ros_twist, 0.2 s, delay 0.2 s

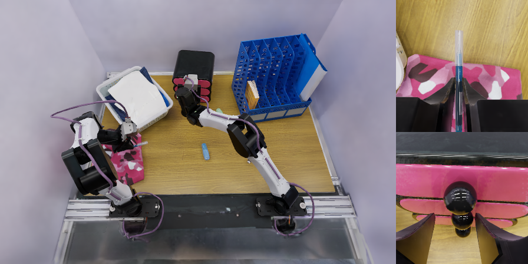R 541 76 107, 97 -4 -23, -4 -100 -3, 55. L 248 328 104, 22 -68 -70, -95 -31 1, 9. Camera -170 42 962, 49 0 -87, -1 -100 0

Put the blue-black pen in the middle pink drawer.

right_twist: {linear: {x: 0.001, y: -0.006, z: -0.001}, angular: {x: -0.02, y: 0.00, z: 0.00}}
right_gripper: {position: 0.017}
left_twist: {linear: {x: 0.000, y: -0.001, z: 0.002}, angular: {x: 0.00, y: 0.00, z: 0.00}}
left_gripper: {position: 0.001}
